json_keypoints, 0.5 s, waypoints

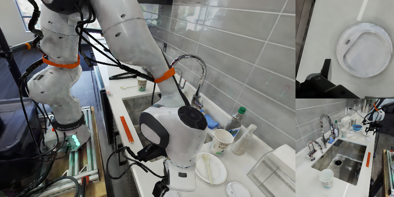R 316 -411 73, -3 0 -100, 95 32 -2, 88. Camera 126 -602 628, 33 76 -56, 93 -36 6
{"arm": {"points": [318.8, -411.0, 193.2, 264.8, -428.4, 74.6, 366.6, -393.6, 72.0]}}

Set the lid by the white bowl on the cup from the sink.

{"arm": {"points": [320.1, -417.1, 153.6, 269.0, -435.1, 33.6, 371.1, -399.2, 33.5]}}
